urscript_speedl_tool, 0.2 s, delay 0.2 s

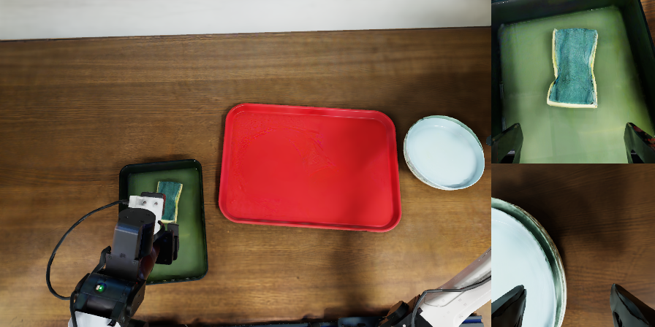R 577 830 372, -27 88 39, 94 32 -8, 56. L -176 801 177, 3 79 61, 100 1 -6, 67. Camera 898, 0 93 36, 100 0 0

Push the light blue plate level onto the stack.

speedl(in_tool([0.014, -0.006, -0.031, 0.00, 0.00, 0.00]), a=5) # right
rq_move(101) # right
speedl(in_tool([-0.001, 0.001, -0.002, 0.00, 0.01, 0.00]), a=5) # left
rq_move(68) # left
